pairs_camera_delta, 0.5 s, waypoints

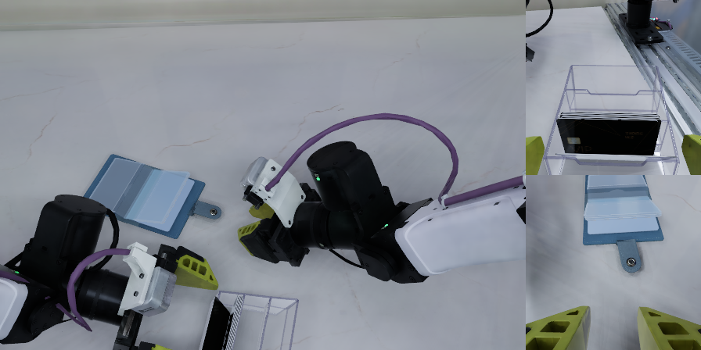R -17 66 754, -76 4 65, 41 -74 53, 32. L -73 175 655, 94 30 15, -16 80 -58, 94. Camera 710, 0 -58 -82

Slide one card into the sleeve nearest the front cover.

R: position x=+0 y=+0 z=+0 grip=-1 | L: position x=+0 y=+12 z=+13 rotation rx=+0.1 ry=+0.0 rz=+1.9 grip=+1
